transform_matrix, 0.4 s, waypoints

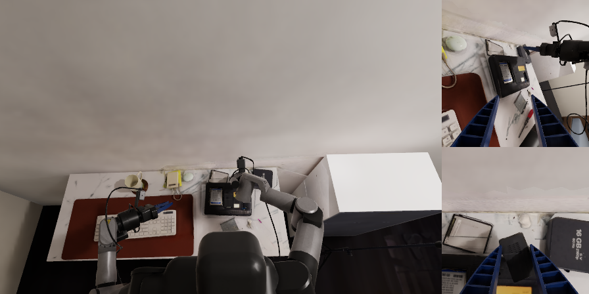R 511 -116 111, 52 1 -85, 3 -100 1, 40. L 342 245 214, 44 -81 -38, -31 -53 79, 46. Camera 53 -17 1366, 46 0 -89, -3 -100 -2
right matrix: 0.853 0.034 0.521 0.511 0.031 -0.999 0.013 -0.116 0.521 0.005 -0.853 0.111; gripper: 0.040
left matrix: 0.844 -0.309 0.439 0.342 0.228 -0.535 -0.814 0.245 0.486 0.786 -0.381 0.214; gripper: 0.046

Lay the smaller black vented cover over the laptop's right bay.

right matrix: 0.833 -0.164 0.528 0.429 -0.123 -0.986 -0.112 -0.128 0.539 0.029 -0.842 0.072; gripper: 0.024
left matrix: 0.843 -0.309 0.440 0.342 0.228 -0.535 -0.813 0.245 0.487 0.786 -0.380 0.214; gripper: 0.045
